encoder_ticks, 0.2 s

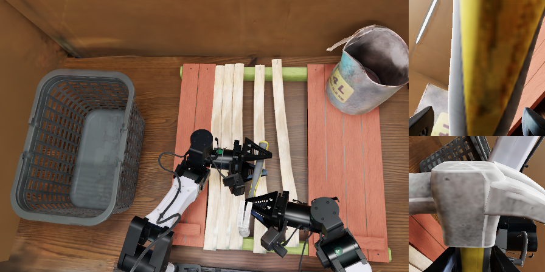R joints 27 56 36 5 -50 -78, 207 4 284, 20 97 -16, 44 6 90, 25. L joints -19 102 55 30 75 77, 321 -36 226, -9 -99 -7, -48 10 -87, 70. Camera 156 7 1128, 26 13 -96, 4 -99 -13
2354,2684,2455,2102,1474,1156,25,1835,3206,2673,2393,2906,2920,70

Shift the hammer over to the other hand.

2354,2683,2455,2102,1474,1156,0,1841,3262,2749,2263,2936,3053,70
